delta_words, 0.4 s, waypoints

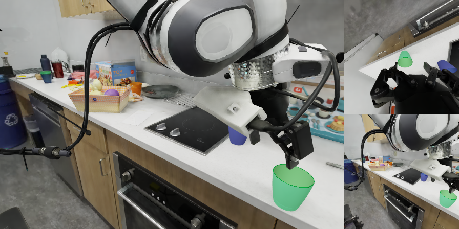R 200 219 332, 35 93 12, -35 1 94, 88. Camera 351, 0 37 93, 100 0 0

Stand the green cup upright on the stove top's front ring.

R right 41 down 6 near 5 tipaway 2 cw 2 tipright 3
